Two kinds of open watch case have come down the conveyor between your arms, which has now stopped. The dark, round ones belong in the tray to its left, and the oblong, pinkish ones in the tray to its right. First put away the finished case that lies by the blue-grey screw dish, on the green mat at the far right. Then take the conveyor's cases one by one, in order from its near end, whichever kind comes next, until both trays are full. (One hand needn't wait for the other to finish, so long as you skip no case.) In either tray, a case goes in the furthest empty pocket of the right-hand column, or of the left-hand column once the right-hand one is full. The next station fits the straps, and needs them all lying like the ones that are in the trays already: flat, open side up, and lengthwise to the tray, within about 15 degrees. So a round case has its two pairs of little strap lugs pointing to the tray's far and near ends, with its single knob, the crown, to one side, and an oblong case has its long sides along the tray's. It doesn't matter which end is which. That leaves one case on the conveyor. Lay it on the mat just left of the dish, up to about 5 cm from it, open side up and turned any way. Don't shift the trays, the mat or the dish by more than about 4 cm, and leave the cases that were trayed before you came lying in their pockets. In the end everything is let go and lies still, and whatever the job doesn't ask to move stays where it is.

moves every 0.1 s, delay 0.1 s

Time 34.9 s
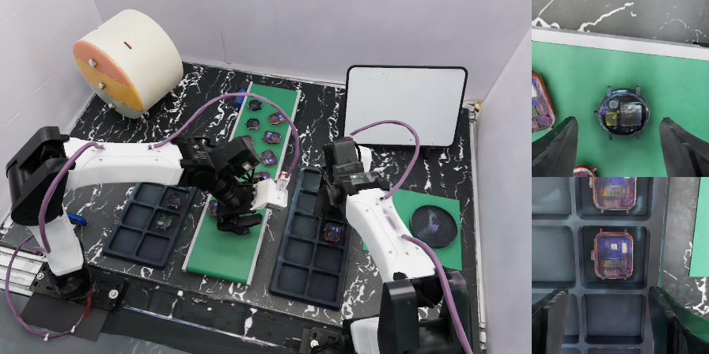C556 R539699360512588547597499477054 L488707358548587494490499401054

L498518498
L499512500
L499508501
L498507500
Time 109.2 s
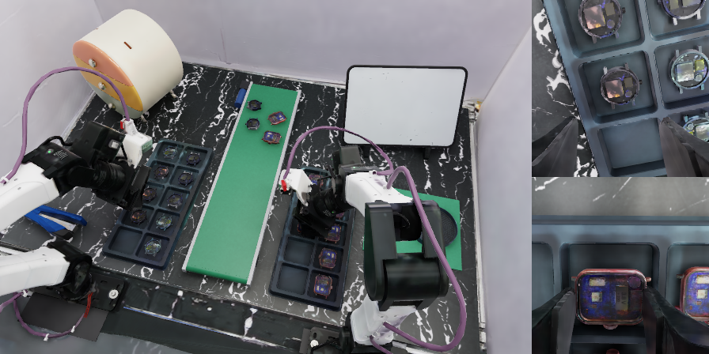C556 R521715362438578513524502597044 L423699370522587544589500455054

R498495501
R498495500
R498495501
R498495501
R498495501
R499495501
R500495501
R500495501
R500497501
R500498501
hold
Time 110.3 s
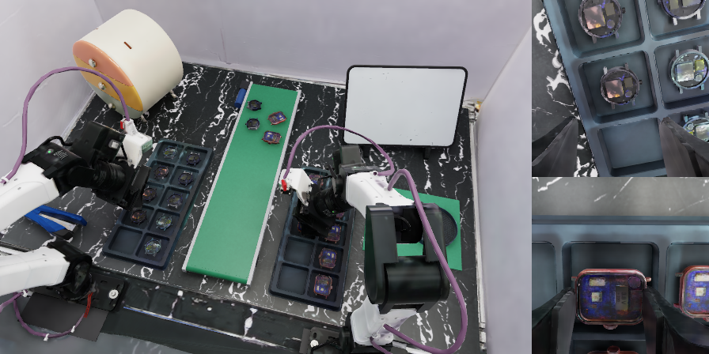C556 R521714362438577514524502597044 L423699370522587544589500455054

hold
R500499502
R500499502
R500499502
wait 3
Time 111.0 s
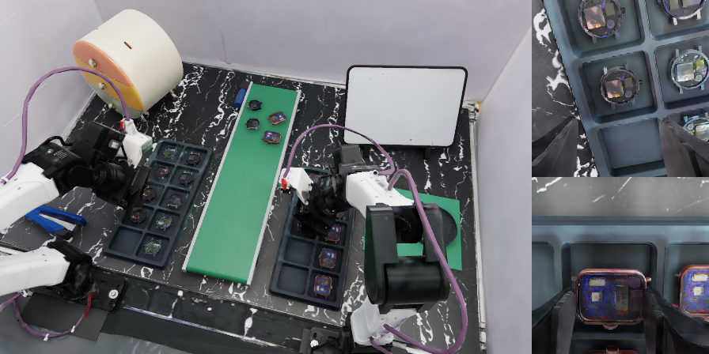C556 R521714362438577514524502597044 L423699370522587544589500455054

hold
R500505501
R500508502
R500510501
R500511501
R500510499
R500509497
R500510496
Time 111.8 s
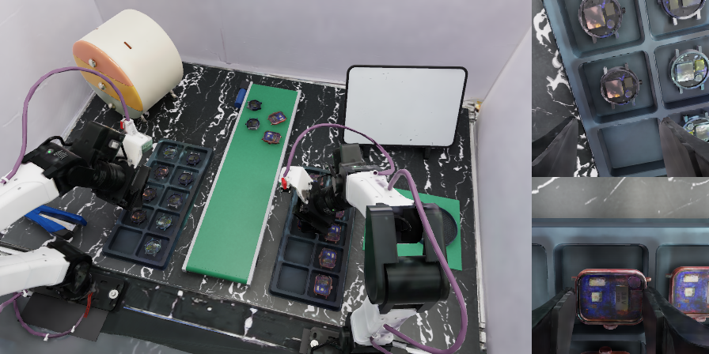C556 R521714363438577516524499597044 L423699370522587544589500455054

R500510495
R500510495
R500510495
R500510495
R500509495
R500508495497500500490
R500505497
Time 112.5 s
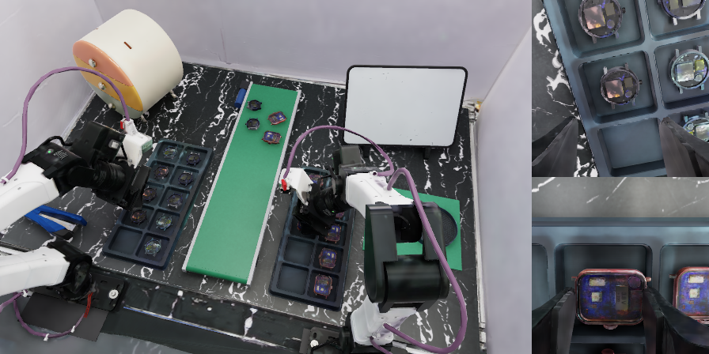C556 R521715363438577515524501597044 L423699370522587544589500455054

R500502499
hold
hold
hold
R500500500500500500514
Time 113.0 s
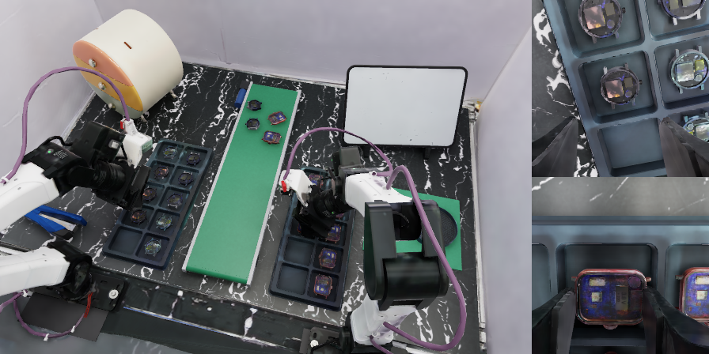C556 R521716362438577514524502597044 L423699370522587544589500455054

R500500500500500500506
R500500500500500500505
hold
hold
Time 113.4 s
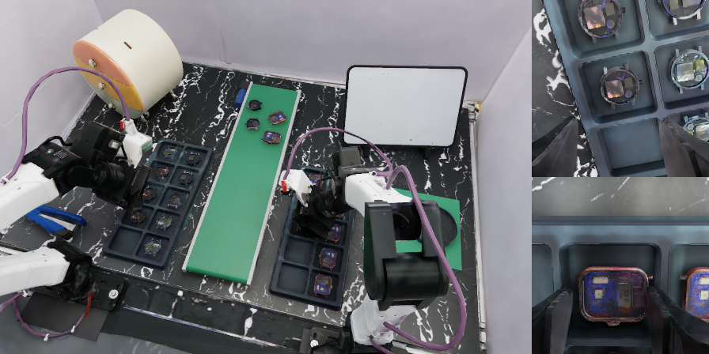C556 R521716362438577514524502597050 L423699370522587544589500455054

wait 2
R499480504502500500500
R499461507504500500500
R496446518505500501500
R492435530506500503500
R486440545505500506500
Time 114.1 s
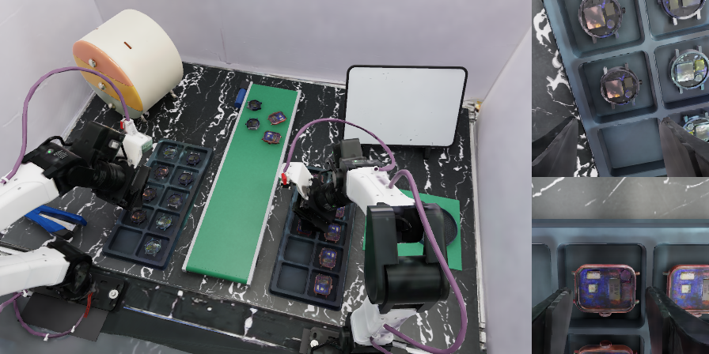C556 R520708366438577516525499597050 L423699370522587544589500455054

R480452552501500508500
R473471563498500511504
R470483570496500512500
R468494576497500514506
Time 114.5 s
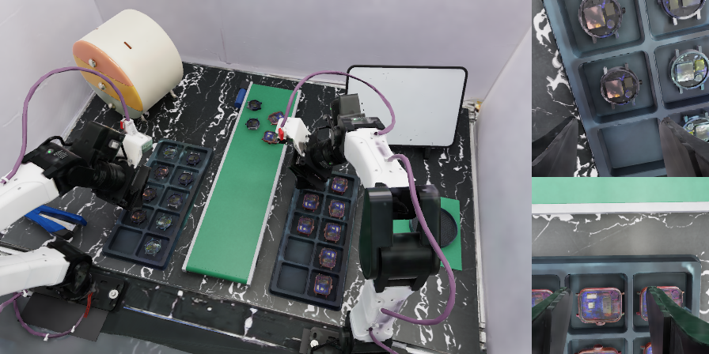C556 R517695383436573522525493597050 L423699370522587544589500455054

R467499579498500515500
R468506575499500514500
R469511570499500514500
R473511556499500512500
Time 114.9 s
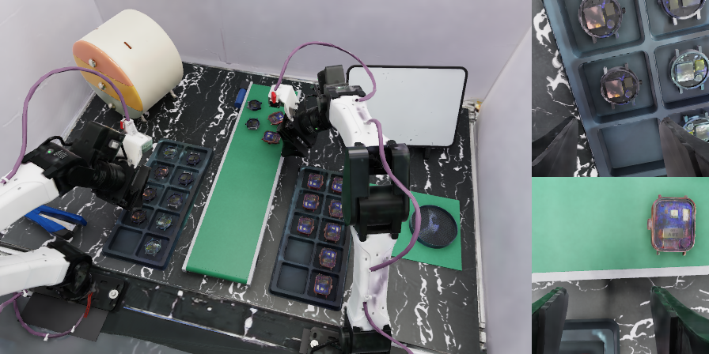C556 R510698409429567522527497596056 L423699370522587544589500455054

R476510544499499511500
R483501524499499508500
R487492510499498507500
R491487499499498505500
